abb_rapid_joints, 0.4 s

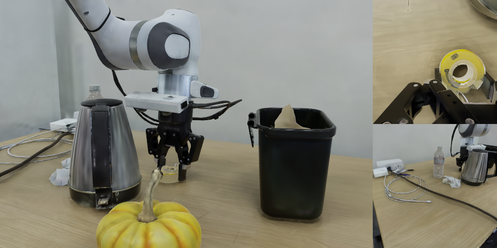R joints 3 36 -11 -98 9 127 -3, 633 -74 14, -13 3 -99, 18 98 0, 53. Camera -93 -432 304, 89 40 -22, 41 -91 0
MoveAbsJ [2.7,36.4,-10.7,-98.4,9.0,127.2,-3.0], vmax, fine, tool0;
g_MoveTo 53.1;

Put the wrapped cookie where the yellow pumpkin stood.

MoveAbsJ [5.8,40.1,-11.1,-83.2,10.6,115.9,13.2], vmax, fine, tool0;
g_MoveTo 13.5;
